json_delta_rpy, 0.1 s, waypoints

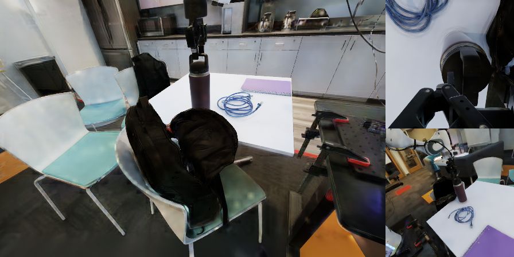R 652 -36 269, -2 -1 -100, -4 100 -1, 54. Camera 382 537 393, 40 -70 -59, -89 -44 -8

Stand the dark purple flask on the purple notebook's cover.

{"arm": {"position": {"x": 1.4, "y": 0.1, "z": -4.1}, "rotation": {"roll": 0.7, "pitch": -1.3, "yaw": 0.7}, "grip": 0.17}}
